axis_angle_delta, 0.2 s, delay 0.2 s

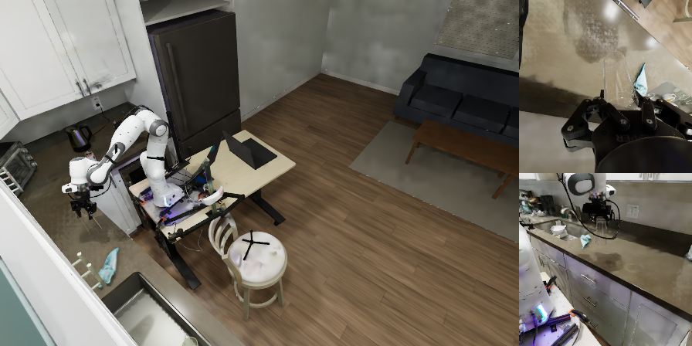R 472 105 212, 33 27 -90, -62 79 1, 65. Camera 423 1527 1480, -49 -55 -67, -74 67 0

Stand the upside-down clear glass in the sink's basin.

position: 3.4 13.4 0.8; rotation: 0.09 -0.32 -0.94 5.5; gripper: 4.0
